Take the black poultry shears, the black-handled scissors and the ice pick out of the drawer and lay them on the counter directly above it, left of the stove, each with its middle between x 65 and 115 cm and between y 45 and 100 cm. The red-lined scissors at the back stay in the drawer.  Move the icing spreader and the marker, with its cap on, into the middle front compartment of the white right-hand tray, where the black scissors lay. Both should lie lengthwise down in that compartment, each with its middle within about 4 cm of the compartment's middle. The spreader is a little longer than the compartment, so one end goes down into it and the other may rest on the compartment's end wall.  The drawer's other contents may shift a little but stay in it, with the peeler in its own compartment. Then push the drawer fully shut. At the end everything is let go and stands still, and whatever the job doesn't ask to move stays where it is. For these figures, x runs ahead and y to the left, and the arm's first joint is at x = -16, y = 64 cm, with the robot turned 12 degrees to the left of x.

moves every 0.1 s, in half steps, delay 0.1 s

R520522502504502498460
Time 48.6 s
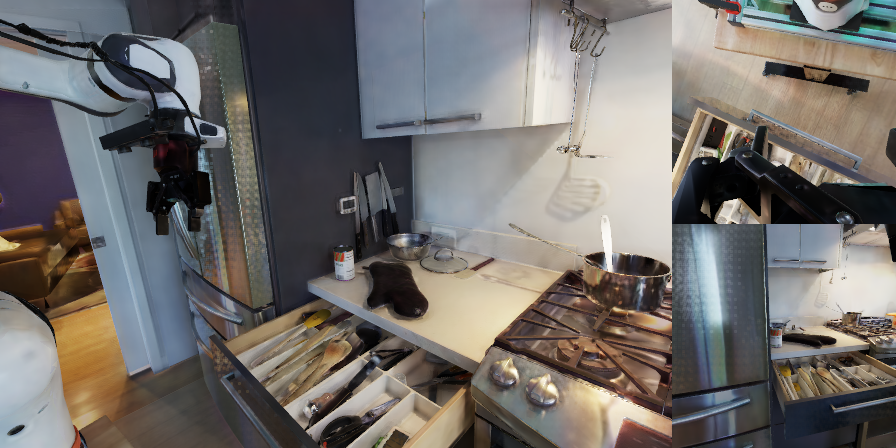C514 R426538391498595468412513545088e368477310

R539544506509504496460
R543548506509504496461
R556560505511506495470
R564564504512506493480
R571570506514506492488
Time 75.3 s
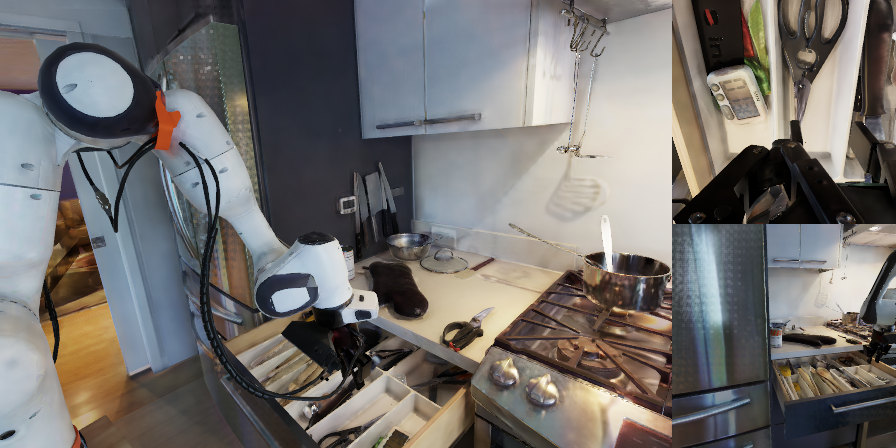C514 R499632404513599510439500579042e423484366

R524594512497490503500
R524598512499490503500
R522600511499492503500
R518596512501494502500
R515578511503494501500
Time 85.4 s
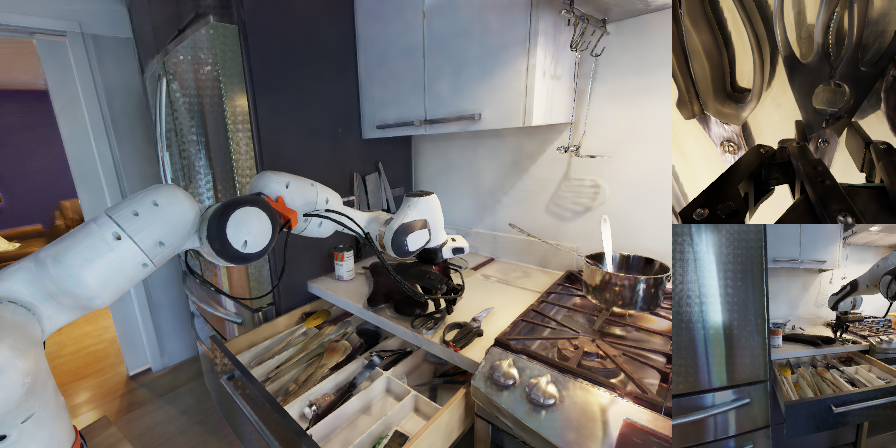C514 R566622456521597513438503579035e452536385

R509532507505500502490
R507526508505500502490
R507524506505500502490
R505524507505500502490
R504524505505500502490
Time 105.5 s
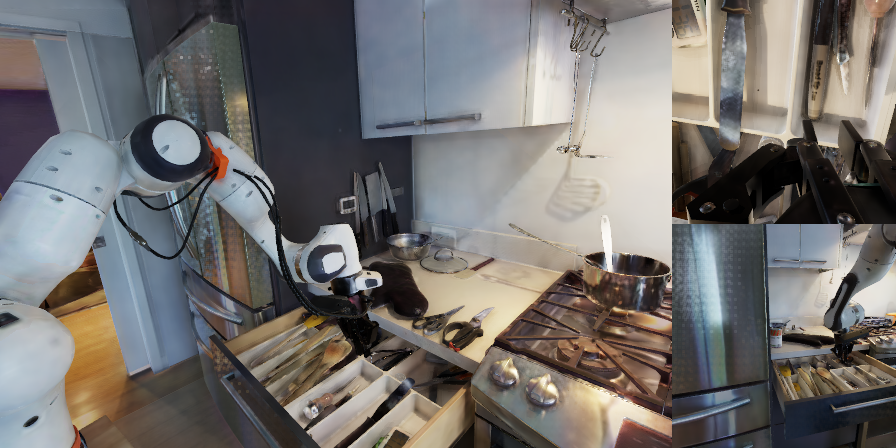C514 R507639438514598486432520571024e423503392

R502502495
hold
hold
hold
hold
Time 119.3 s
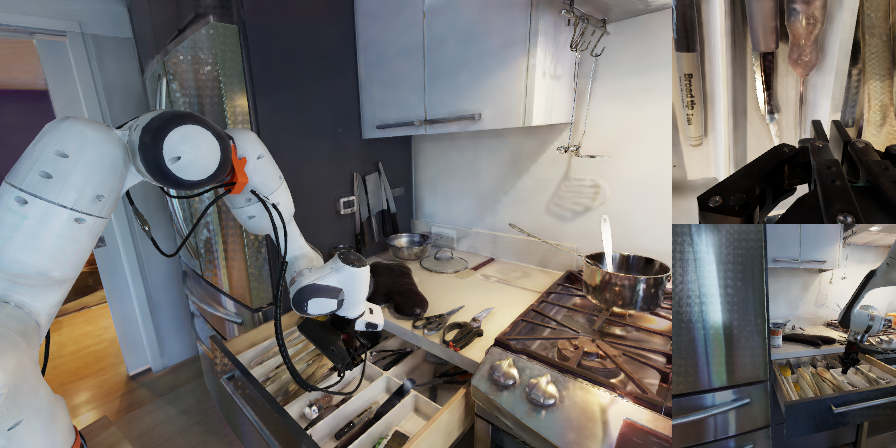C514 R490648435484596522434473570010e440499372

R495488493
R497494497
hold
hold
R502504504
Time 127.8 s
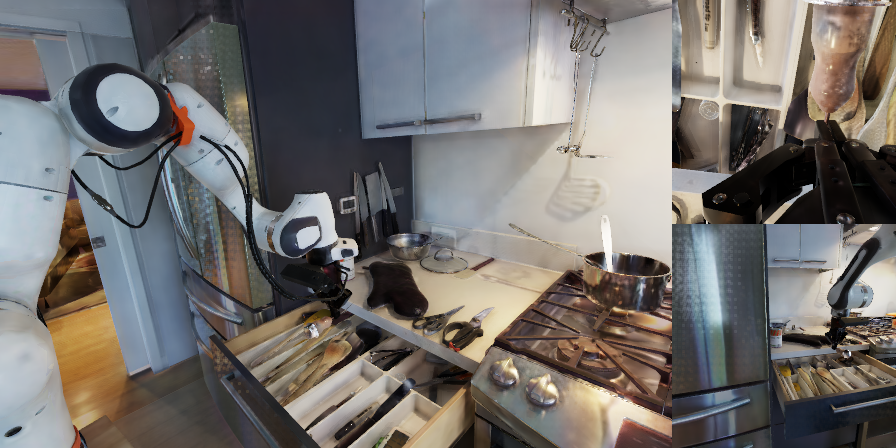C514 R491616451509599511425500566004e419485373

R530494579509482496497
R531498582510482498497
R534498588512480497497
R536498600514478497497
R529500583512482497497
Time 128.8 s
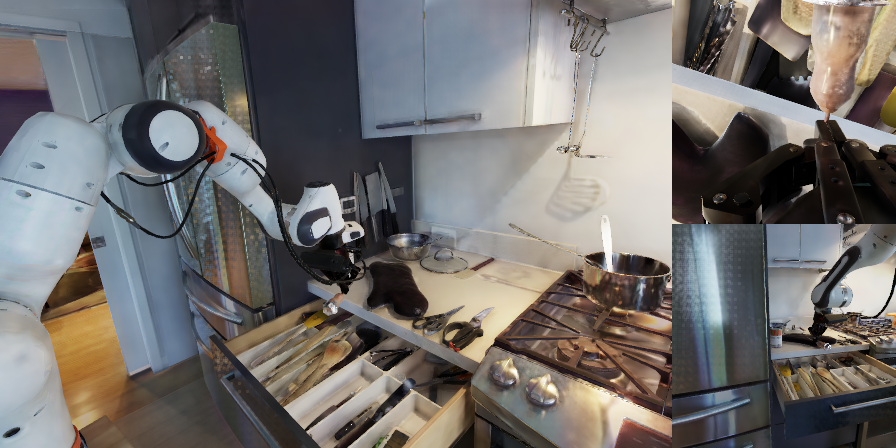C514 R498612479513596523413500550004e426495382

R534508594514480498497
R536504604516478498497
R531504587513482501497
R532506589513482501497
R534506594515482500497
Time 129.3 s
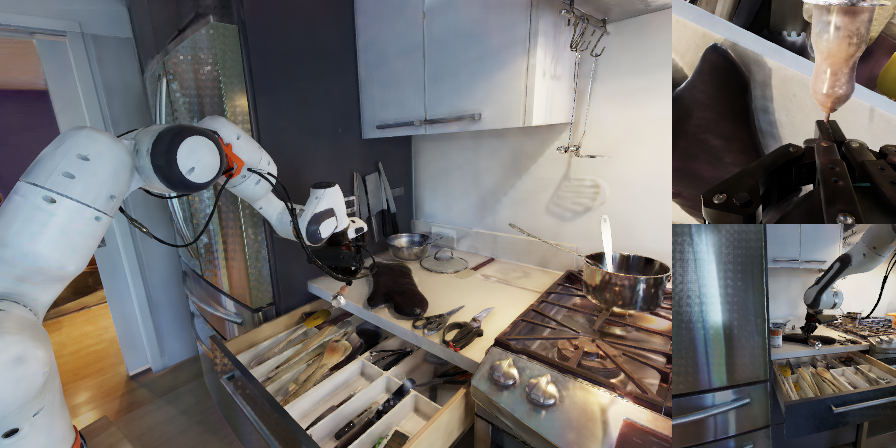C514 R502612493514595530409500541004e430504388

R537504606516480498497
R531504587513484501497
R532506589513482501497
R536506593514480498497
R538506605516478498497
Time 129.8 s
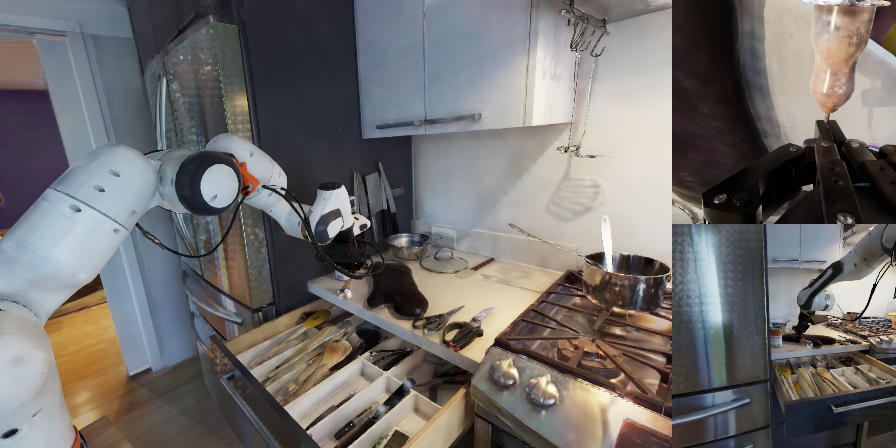C514 R505613507513592536405501532004e434514393

R535506585514482498497
R535524574513484499497
R534536562511488500497
R531542556511488500497
R528536547511490500497
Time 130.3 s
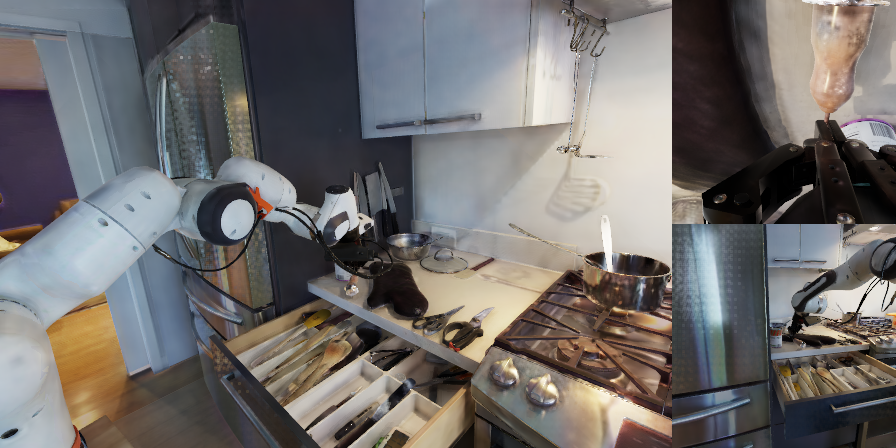C514 R508615519511590541403501524004e437527397

R523534536508492499497
R519530527506494500497
R515530520504496500497
R512532514504496500497
R511532511
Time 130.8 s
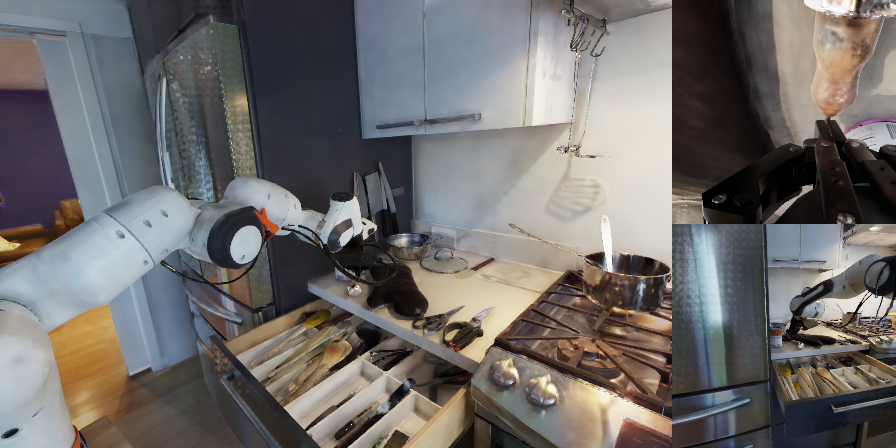C514 R510620524510590543402500522004e438538400

R512532508
R512530508
R511526506
R510520504
R510514504
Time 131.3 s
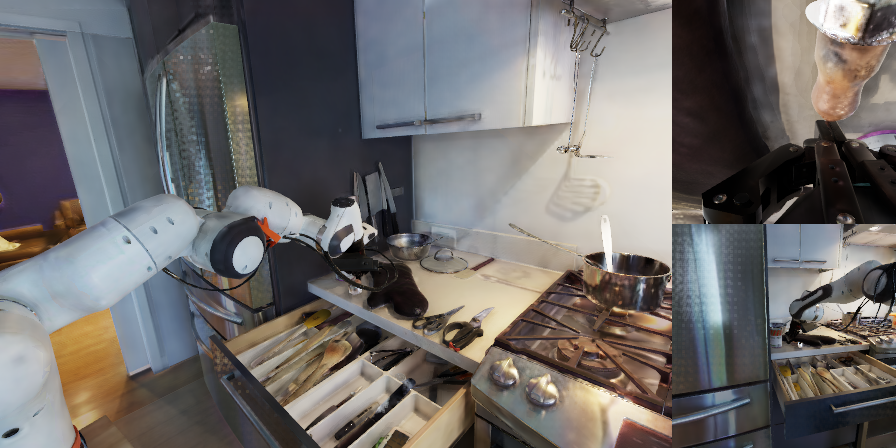C514 R511624525510589544402500522004e438543400

R510510503
R510508503
R510508503
R507508501
R506508500
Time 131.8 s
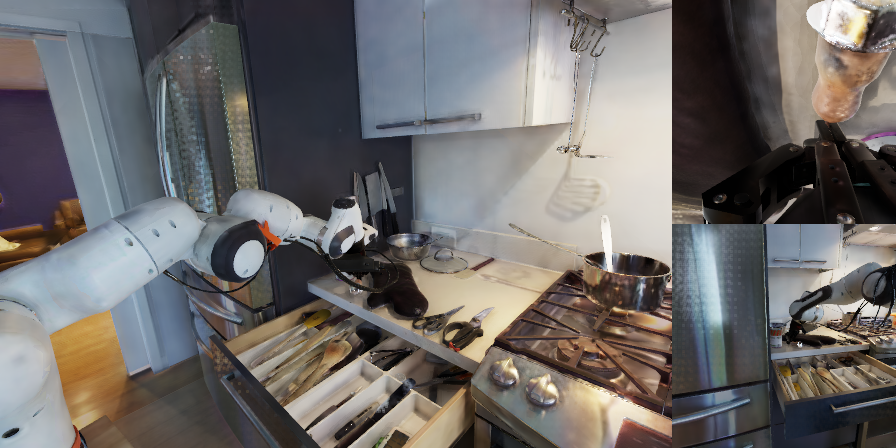C514 R511625525510589544402501521004e438545401

R504506498
R501506497
R499504498
R497504497
R497502497
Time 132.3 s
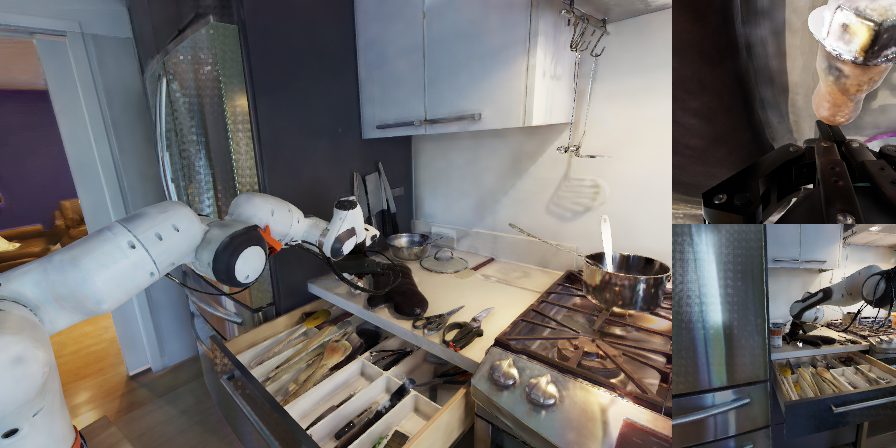C514 R512625525510589545402501520003e438547400

R497502497
R497502497
R497502497
R497502497
R497502497
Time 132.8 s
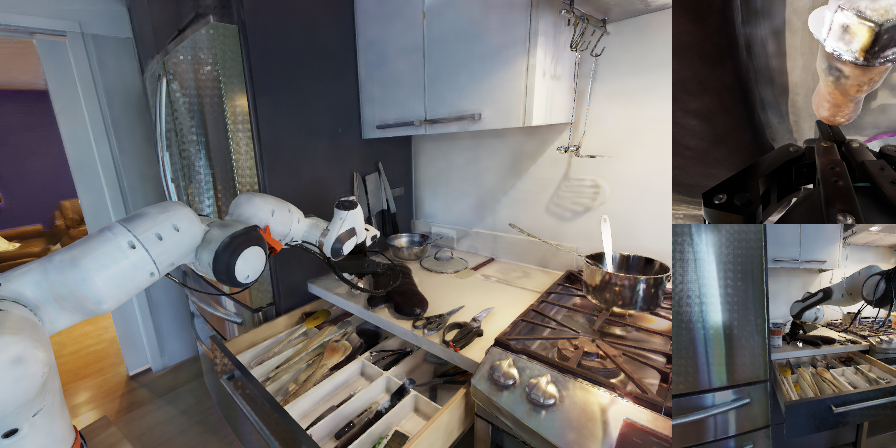C514 R512625525510588546402500520003e438547400

R497502497
R497500497498500501533
R497496497500500500533
R497464499500500500533
R501432502500500500528
R491394489498502501520
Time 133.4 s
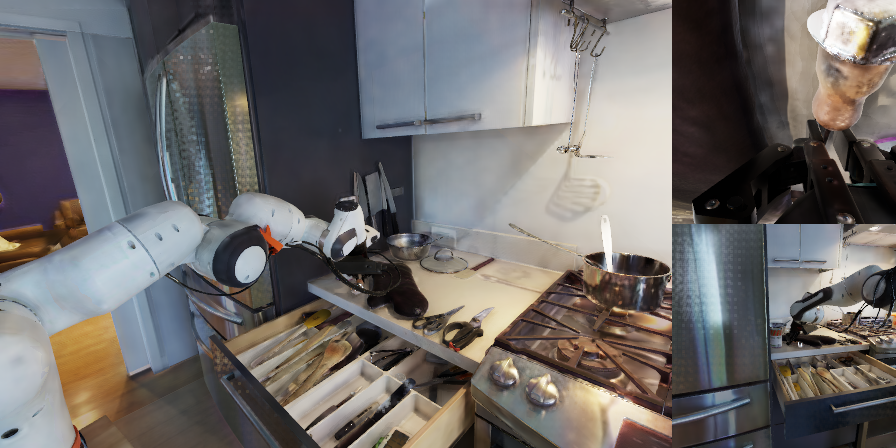C514 R512625525509589545402500520021e439545400

R483364474498504501511
R467384446494508502500
R452416420491514504500
R443452402490518506500
R455472415493516503500
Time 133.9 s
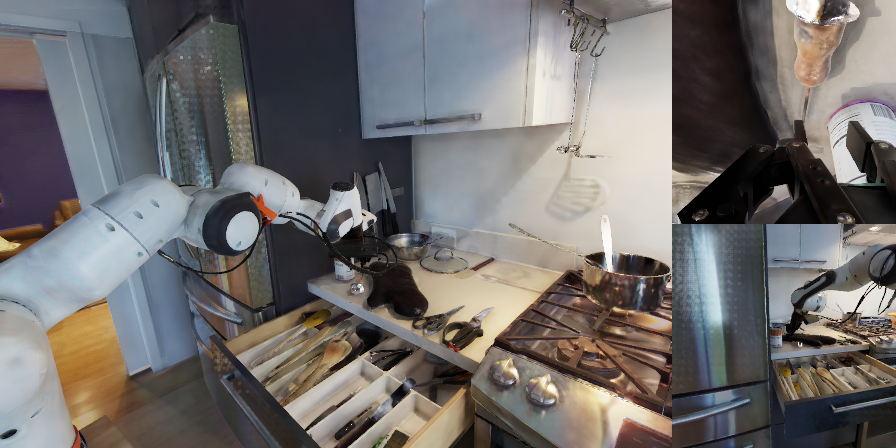C514 R508611521508590543402499521036e438529397

R455480410494516500500
R454478409494518500500
R448474404494520500500
R458468424496518500500
R458464422497518499500
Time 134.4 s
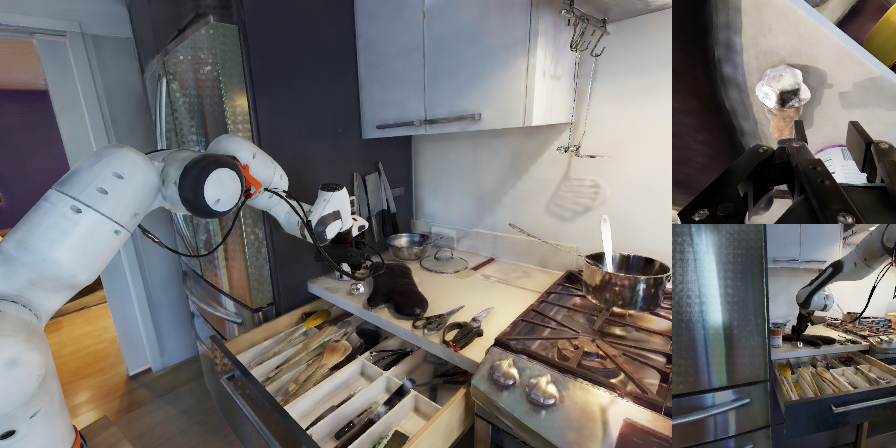C514 R500613506507593537404497527036e434512391

R455464421497518499500
R450466414497518499500
R460466432497516499500
R457466431497516499500
R457468431499518498500
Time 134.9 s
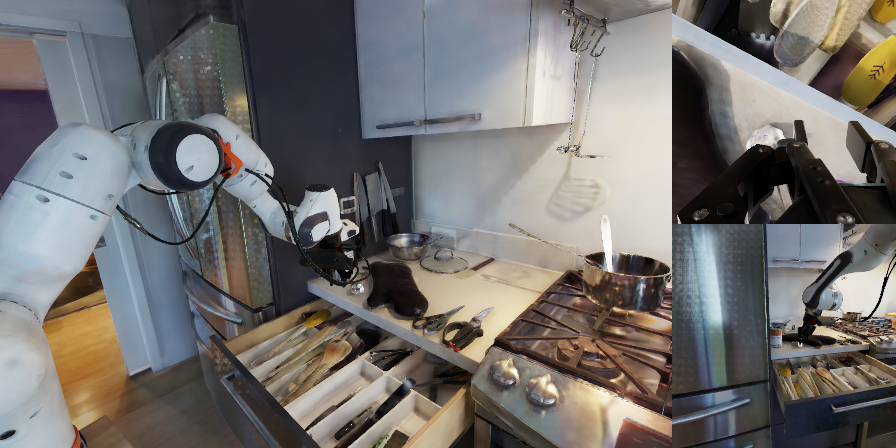C514 R492613493507595532406496533036e429500385

R452470424499520498500
R461470440499516498500
R458472439499516498464
R457472437499516498464
R452474431498518496467
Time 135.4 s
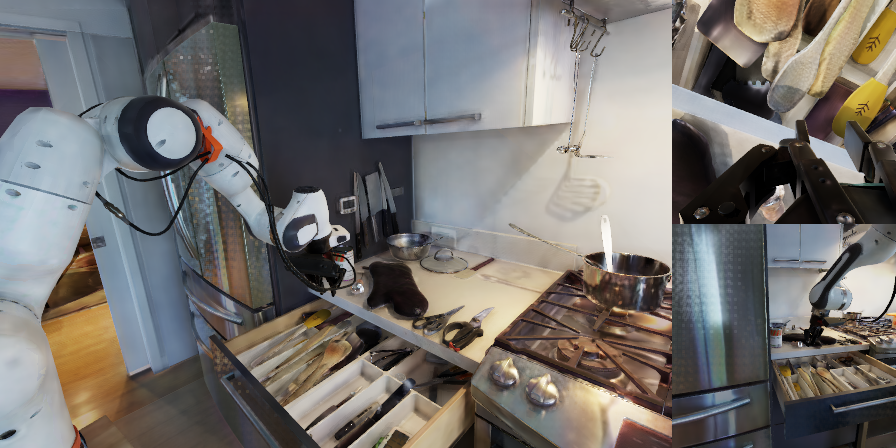C514 R484614479506596527408495540029e424492379

R461474447500516496476
R460474445500516496485
R459476441501516497494
R454480435499518498500
R464476450500514496500
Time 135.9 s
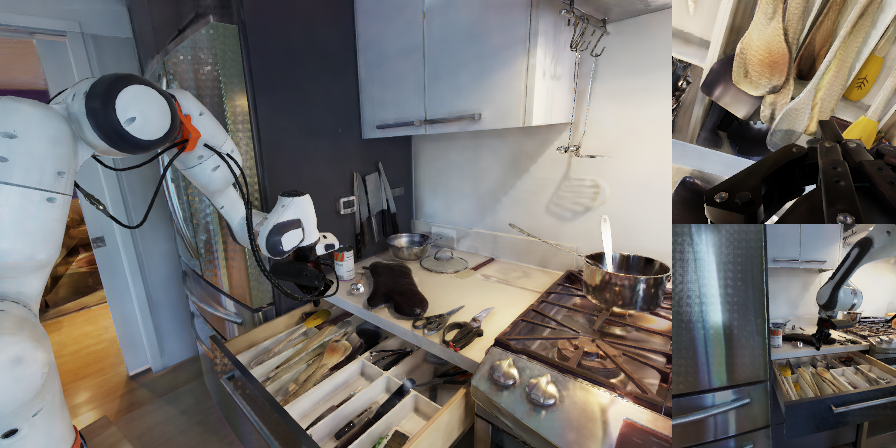C514 R476616466506597522411495546000e419486374

R462476449500514496500
R461478447500516496500
R455482438500516496500
R466480453500514496500
R464480450500514496500
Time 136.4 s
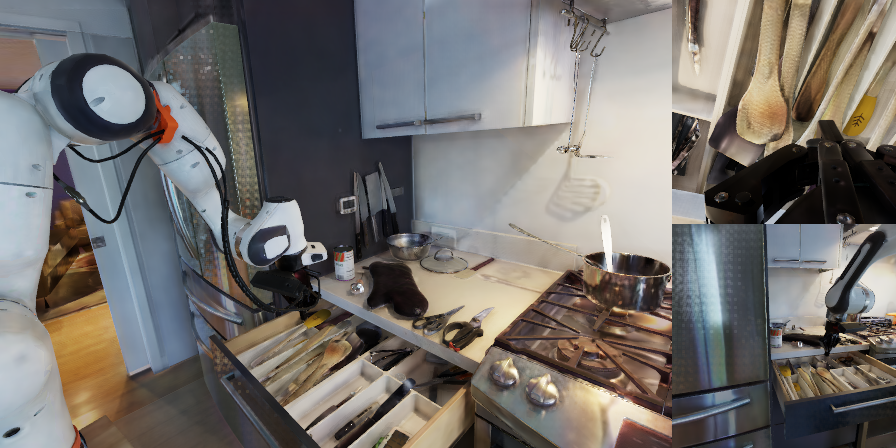C514 R468619453505598517415495552000e414481369

R464480448500514496500
R458482439500516496500
R469478456502512495500
R466480453502512495500
R465480452500514496500
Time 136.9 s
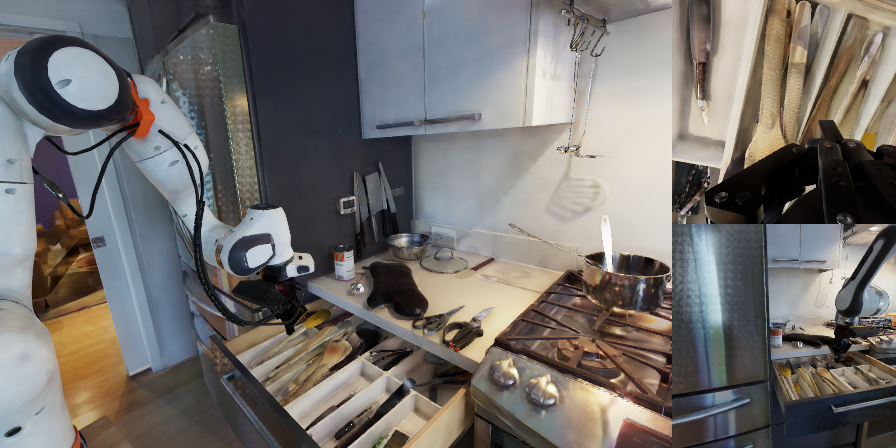C514 R460621441503599513418495558000e409477364

R460484443500516496500
R470482458501512493500
R469482454501512493500
R467482451500512494500
R461486442500514494500
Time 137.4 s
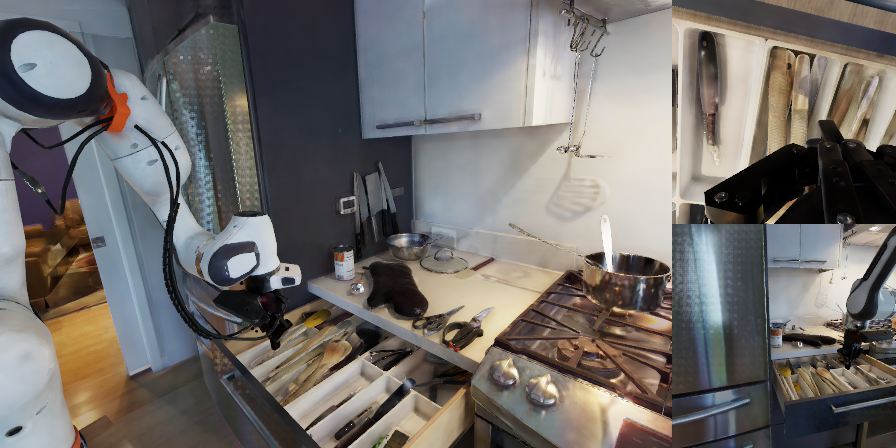C514 R452623428501600509423496563000e405475359

R473482459501512493500
R470482458501512493500
R469484454500512496500
R463486446500512496500
R473484461501510493500
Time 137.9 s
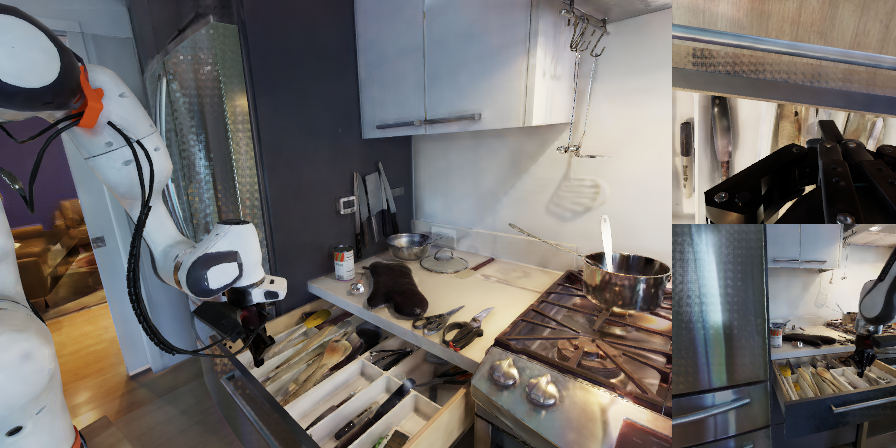C514 R444626415500600504427497568000e401472354

R473488459501512493500
R470492458501512493500
R464498450500514496500
R475494465501512493500
R481512475503510492500
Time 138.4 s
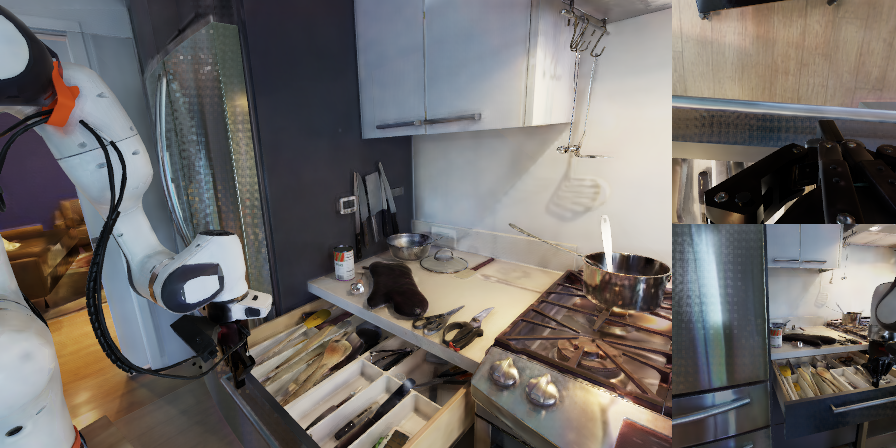C514 R435629403497600499432499573000e398471349

R487530484505508491500
R487552484504508494500
R494544496504506494500
R502560510502504495500
R510566524504504494500
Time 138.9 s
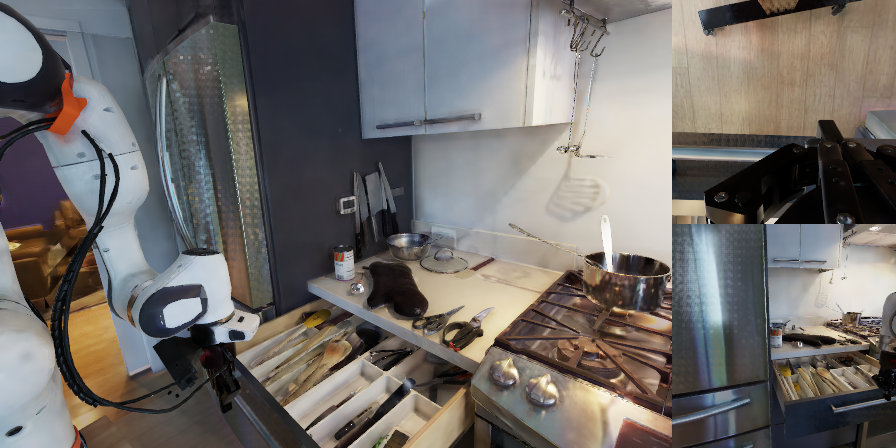C514 R430636394498600498434500575000e400472353

R514572529505502496500
R513572531505502496500
R514558535505502496500
R518548538505502496500
R517540541505502496500
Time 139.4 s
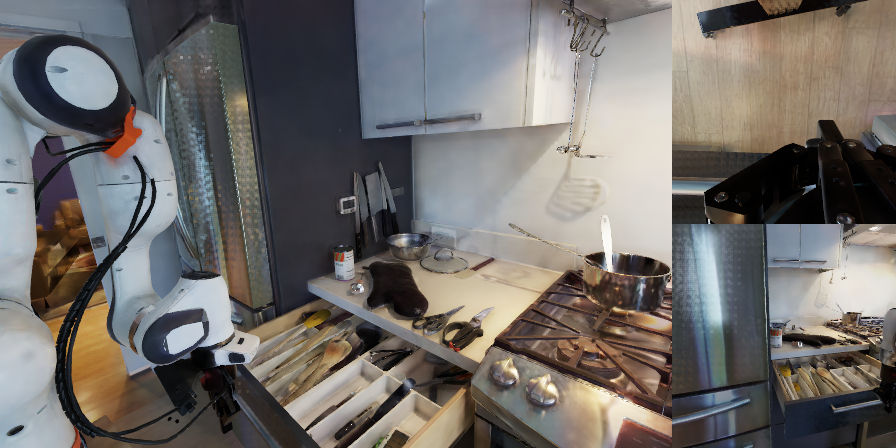C514 R430646392498600497435501576000e410478365

R517534541507502495500
R514528540507502495500
R513526538507502495500
R513524538507502495500
R514522540507502495500
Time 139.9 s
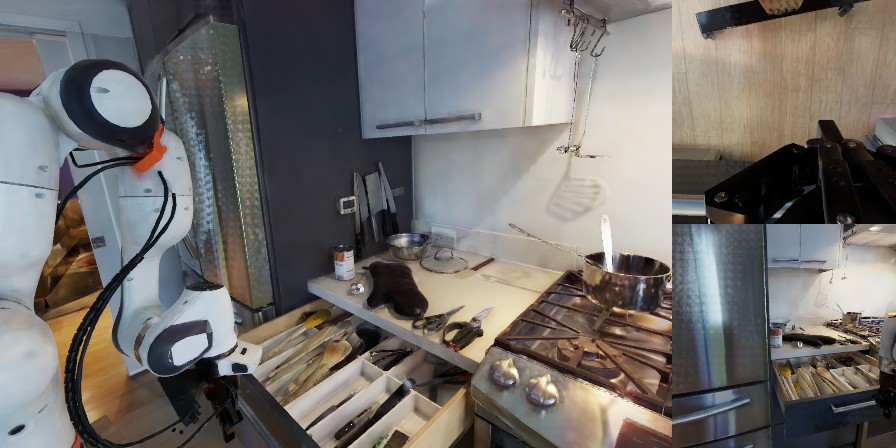C514 R430652392498600497435501576000e415483373

R513522538507502495500
R513516538507502497500
R513510538507502497500
R513504538509502496500
R514502540509502494500
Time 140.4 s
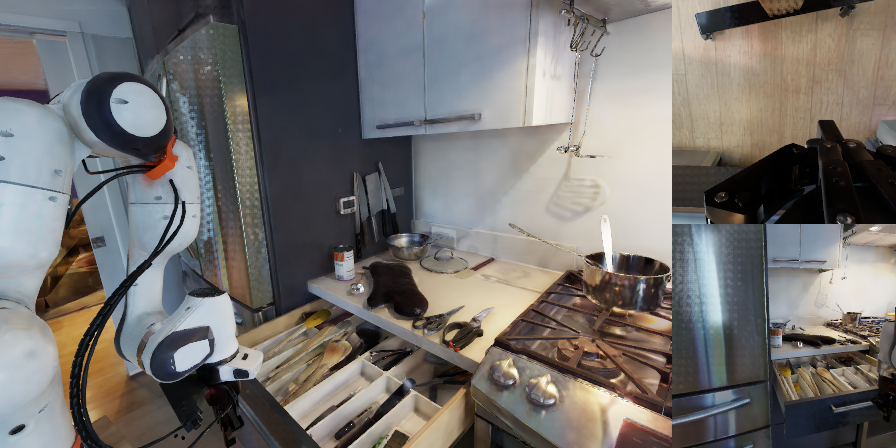C514 R430655393498600496435502576000e417486376

R513500538509502496500
R512500536507502497500
R510500530506502498500
R508500520
R506500509
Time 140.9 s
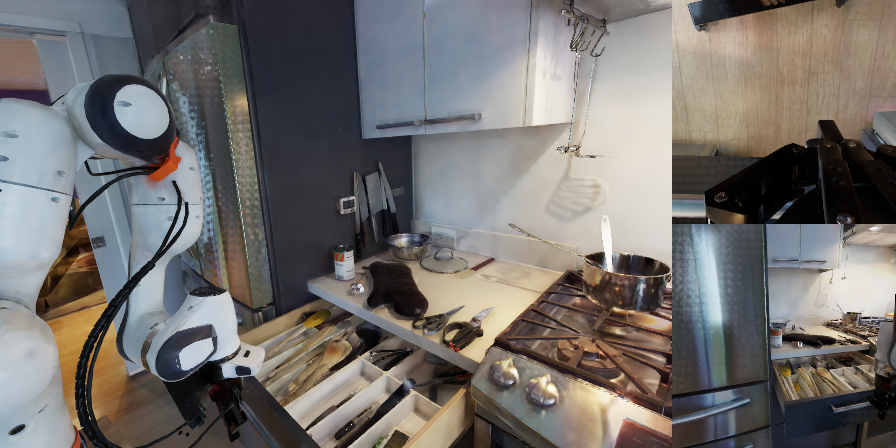C514 R431655397499600499435500576000e418487377

hold
hold
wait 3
R516498513
R533498528
R550500542501500497500
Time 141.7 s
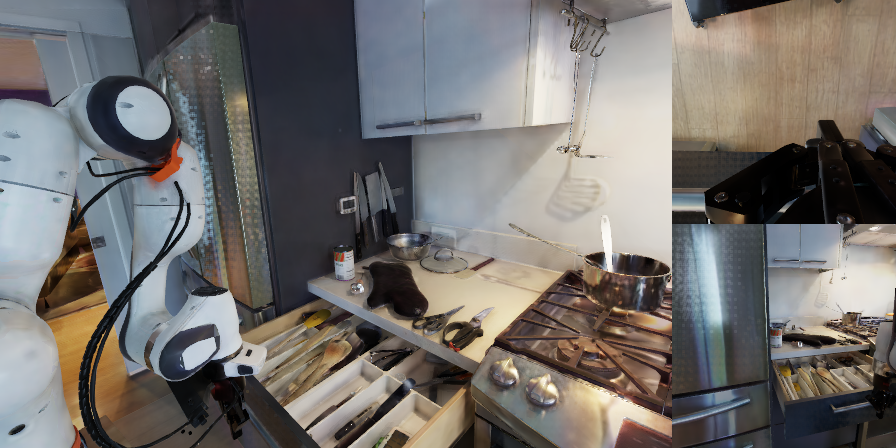C514 R433655398500600500436500576000e418487377

R560504547501500497500
R567510553504498494500
R583512566510498487500
R587512570512498487500
R600512580516498481500
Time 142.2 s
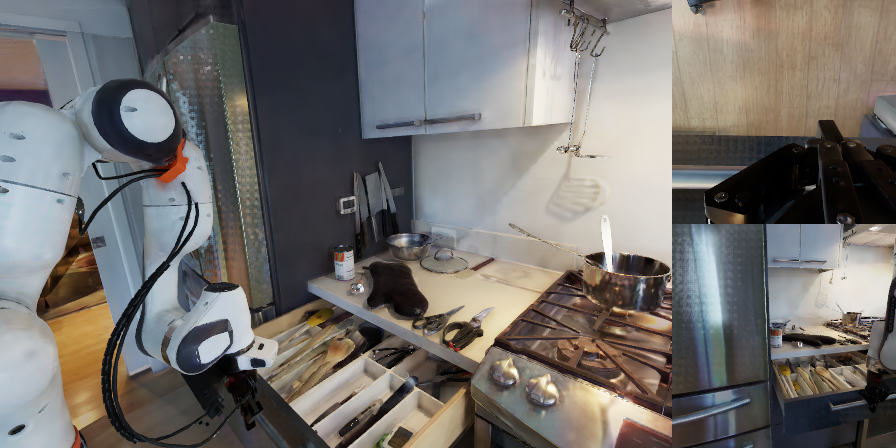C514 R439656404502600502436500577000e419489378

R604512587518498480500
R595512580516496481500
R598512581514496481500
R598512581514496481500
R585512571510496483500
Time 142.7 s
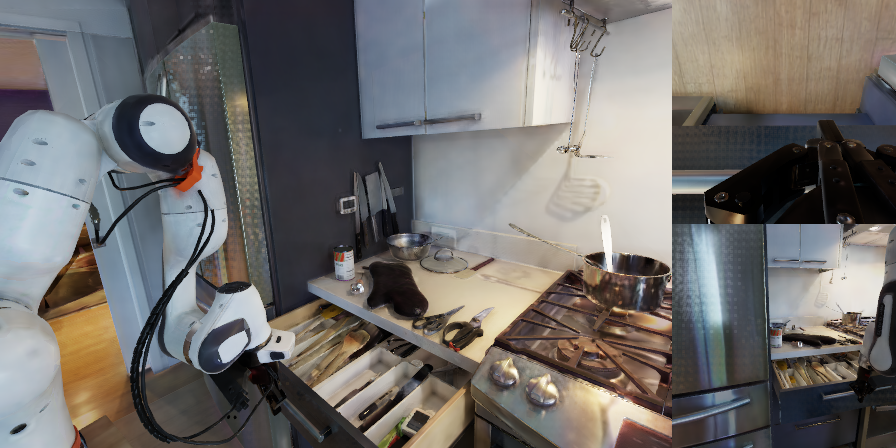C514 R453657415511599511437499578000e422494383

R588512572510496483500
R588512572510496483500
R578510565507496486500
R584510568508496484500
R588508572508496484500
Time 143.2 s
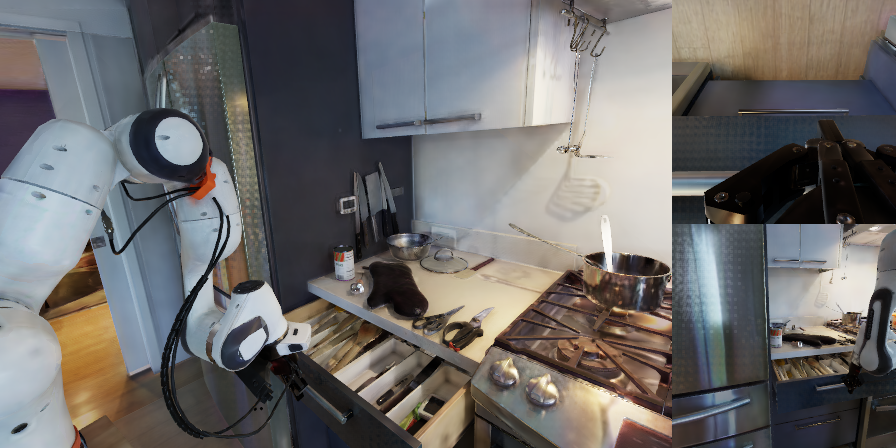C514 R465657426519597517437498578000e425499387

R579508567508496484500
R584508569508496484500
R588508572508496484500
R579506567509496485500
R584506569508496484500
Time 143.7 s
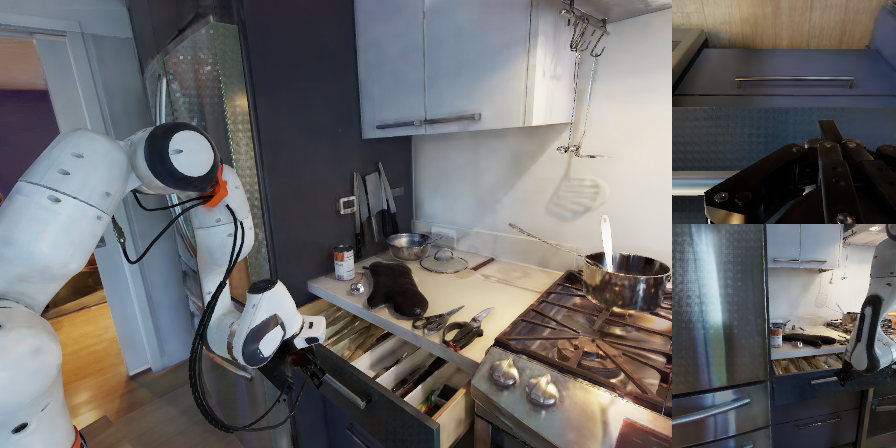C514 R477657436526594523437499577000e427504390

R588506572510496483500
R578506565509498485500
R582504568509498485500
R585504571507498486500
R569504558506498489500
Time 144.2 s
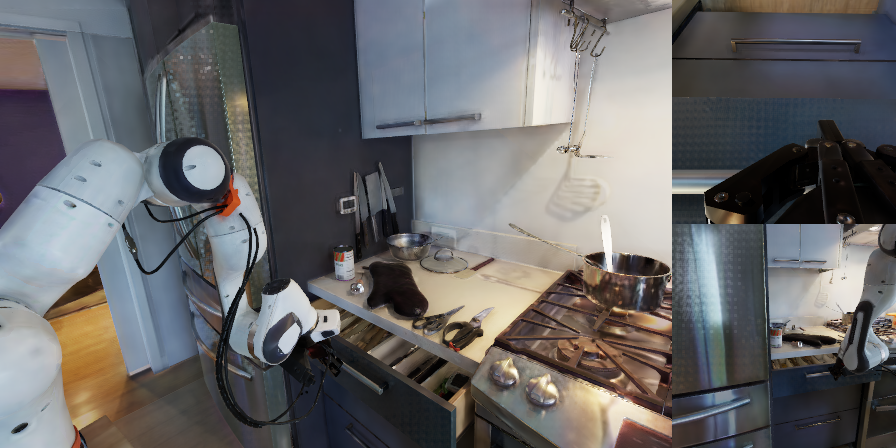C514 R489657446532590528436499577000e430510393

R572502559503498492500
R572500559
R575496562
R578494565
R562494552
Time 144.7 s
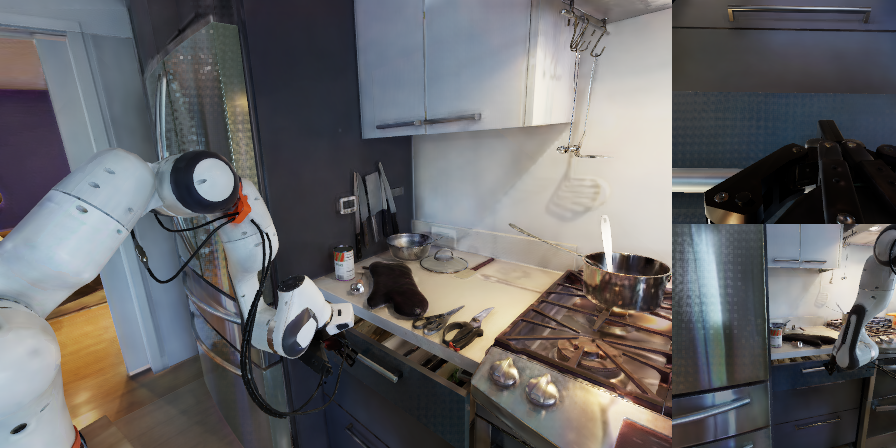C514 R500657455536588530436500577000e432515395

R558492552
R552492548
R545496547
R531498539
R525500535
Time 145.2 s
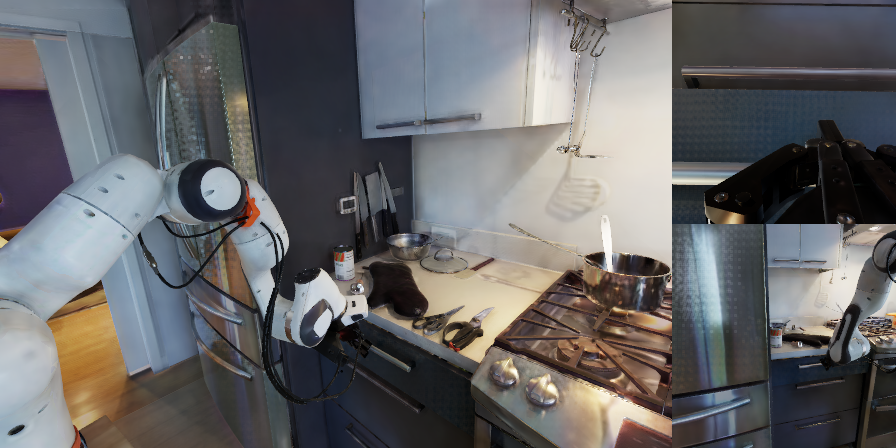C514 R510656462537588530436500577000e435519395

R521500530
R518502527
R515502526
R514502524
R512502525
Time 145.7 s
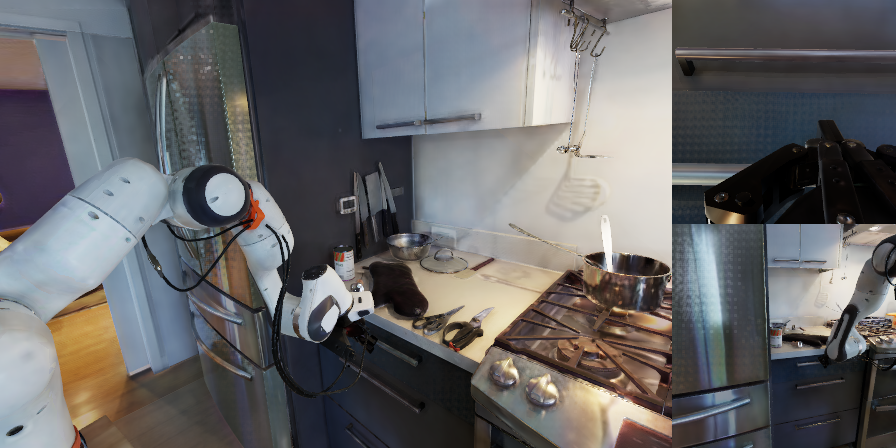C514 R514655465538587530437500577000e436521395

R512500525
R508500520
R505502517
R502500514
R500500515
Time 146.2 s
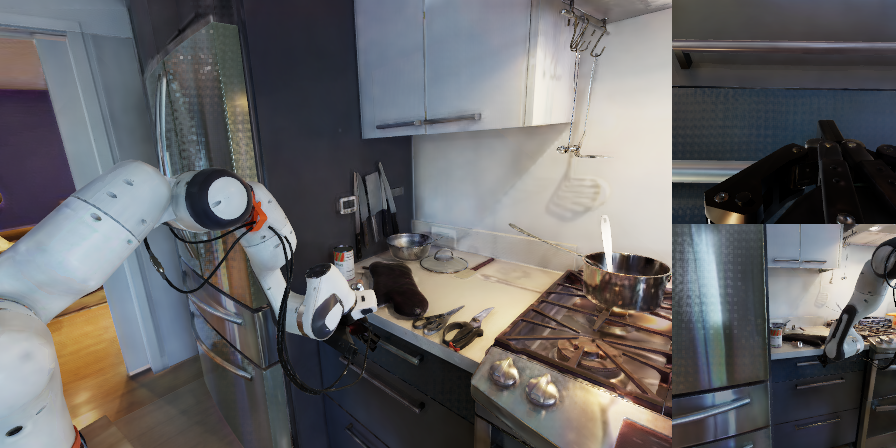C514 R516655467538588530437501577000e437522395

R499498513
R499498513
R501496513
R502496510
R503494507
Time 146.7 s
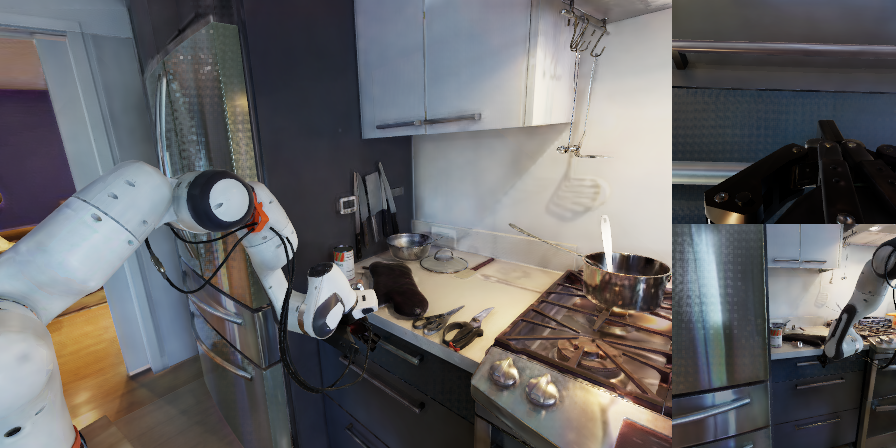C514 R515656468536589530435501576000e438522395

R503494507
R503494507
R503494507
R505494507
R505494507
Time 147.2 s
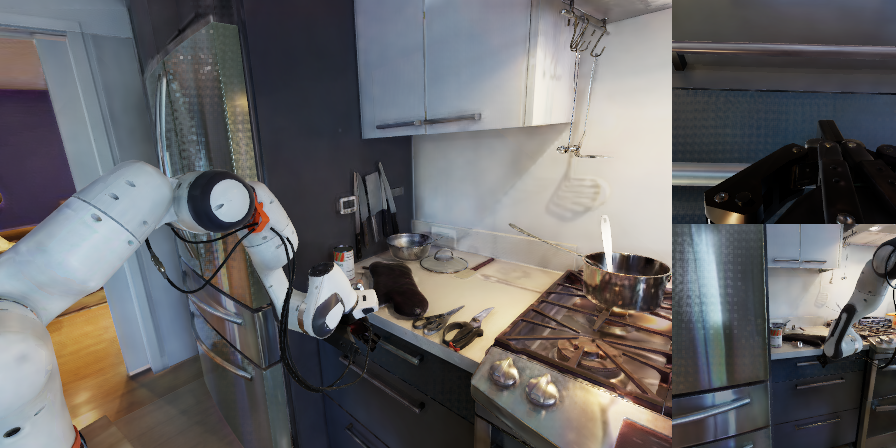C514 R515656468535589530435500576000e438522394

R505494507
R505494507
R505494507
R485488491
R469484476
R446462457501500497540
R425440438501500497540
R419412427498500501540
R419394418494502502540
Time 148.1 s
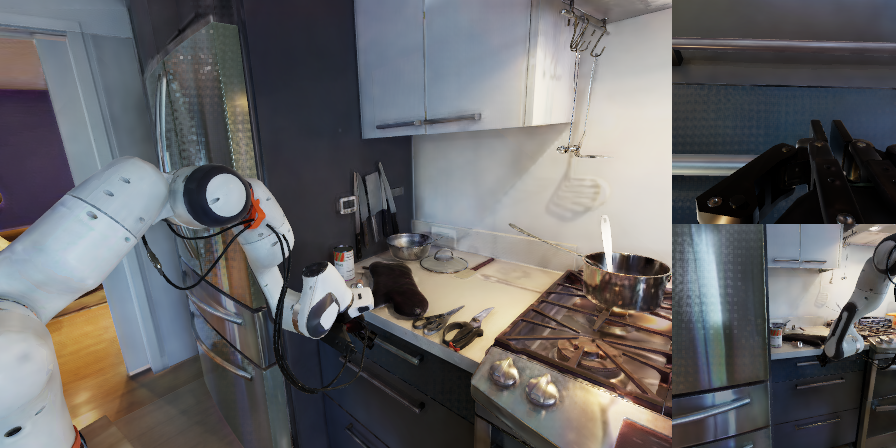C514 R512652468537587533435499576016e436518394

R430396418493502503540
R438408422493502503540
R445444428493502505540
R452476435491502506540
R461500442491502506534
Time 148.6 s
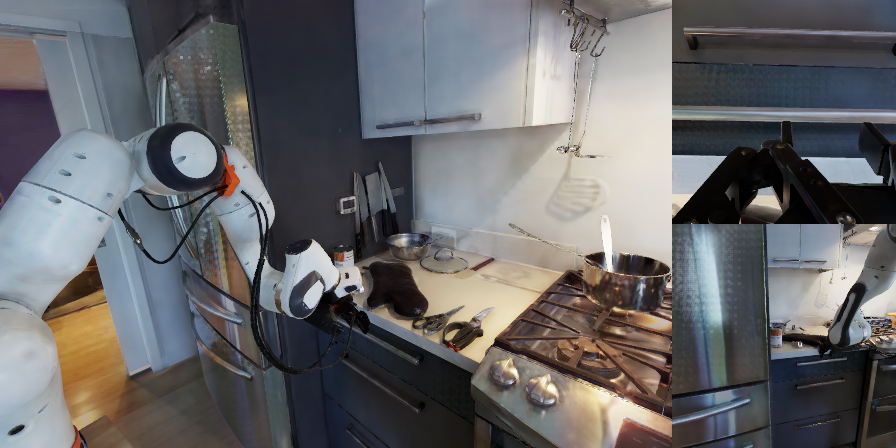C514 R506635463538586534434499575058e429503388

R466510449491502506525
R470512454491502506517
R472510457491502506508
R476508462493502503500
R479506470494502502500
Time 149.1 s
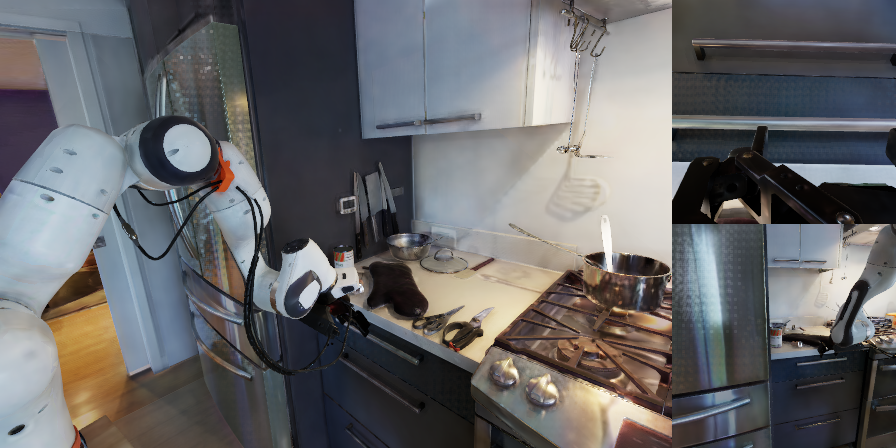C514 R504635460537587532435499576088e428501387

R484504483
R490502491
hold
R503502503
R506502504
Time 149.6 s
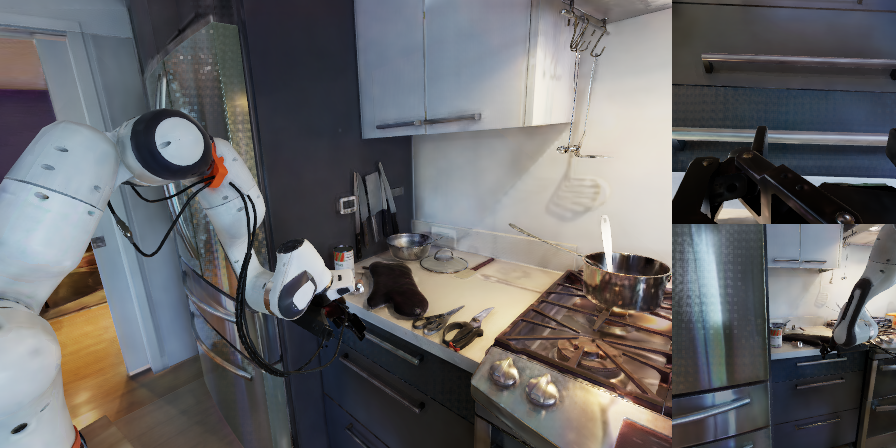C514 R501635456536588530435501576088e426499386

R504502505
R504502505
R504502505
R504502505
R504502505
R504502505
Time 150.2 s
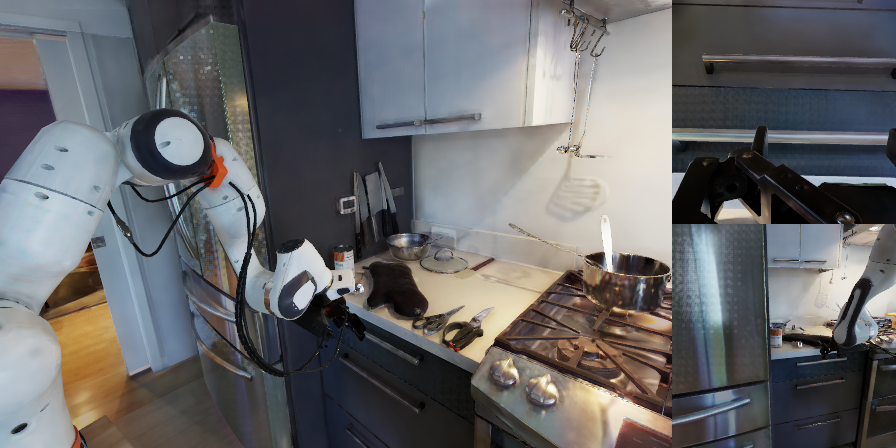C514 R501635456536588530435500576088e426499386

R504504505
R502504504
R501504502
R501506502
R501506502
R501504502
